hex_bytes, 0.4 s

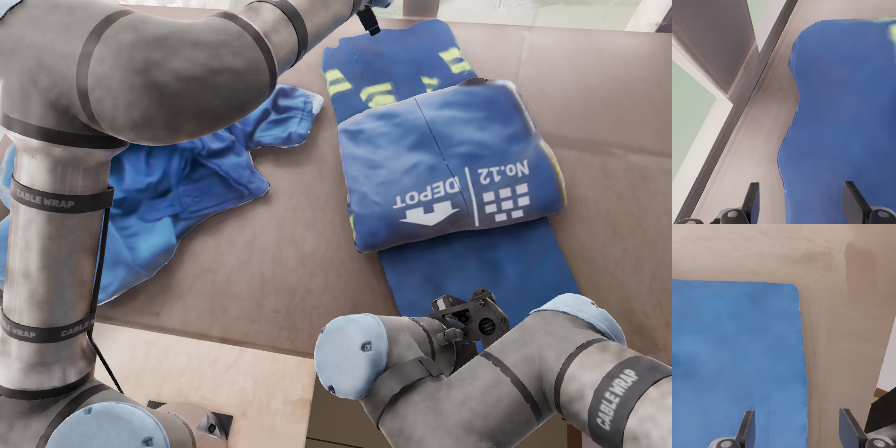R 159 692 126, 60 79 16, 25 0 -97, 60. L 12 694 780, 33 94 8, 25 0 -97, 60. Camera 757, -8 90 43, 100 8 0

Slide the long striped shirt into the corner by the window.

7987FE88C8008008005067C97FB8AF80080080051D
